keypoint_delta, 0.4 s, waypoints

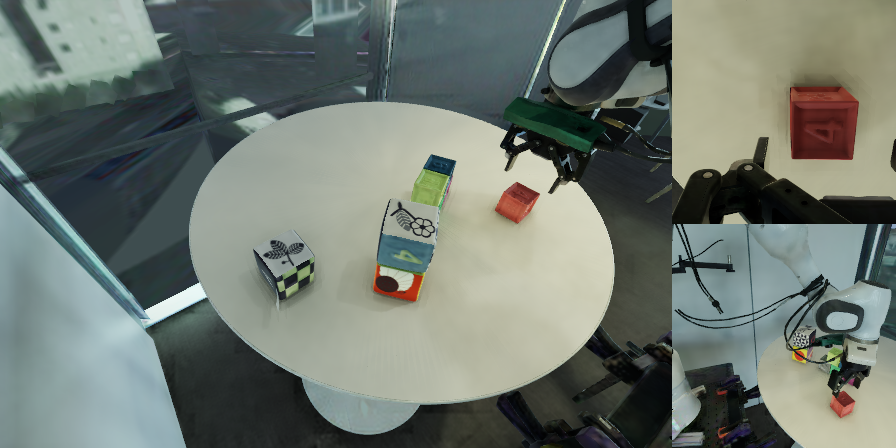R 386 415 515, 0 100 0, -64 0 77, 87. Camera 504, -1 72 69, 100 1 0

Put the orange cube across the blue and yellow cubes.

R500554499503500496496501503
